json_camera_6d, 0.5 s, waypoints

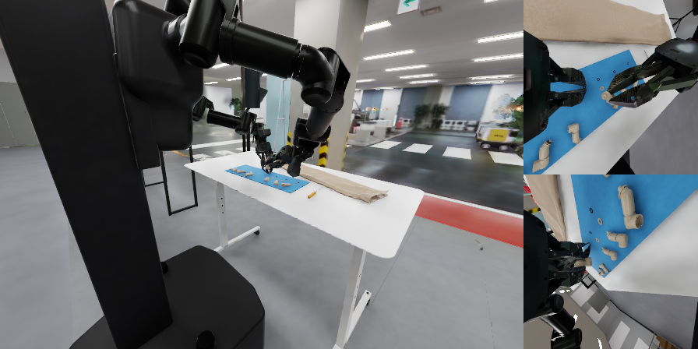R 36 -52 992, -65 27 71, -72 -51 -46, 15. L 41 -14 1070, 24 96 -13, -94 20 -27, 7. Camera 361, 0 -94 -33
{"right": {"position": [0.036, -0.052, 0.992], "rotation": [-0.244, 0.815, -0.526, -0.722, -0.515, -0.462], "gripper": 0.015}, "left": {"position": [0.041, -0.014, 1.070], "rotation": [0.232, -0.187, -0.954, -0.943, 0.199, -0.269], "gripper": 0.007}}

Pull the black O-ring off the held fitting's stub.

{"right": {"position": [0.037, -0.052, 0.992], "rotation": [-0.244, 0.814, -0.527, -0.723, -0.515, -0.461], "gripper": 0.000}, "left": {"position": [0.041, -0.019, 1.069], "rotation": [0.232, -0.187, -0.955, -0.943, 0.199, -0.268], "gripper": 0.020}}
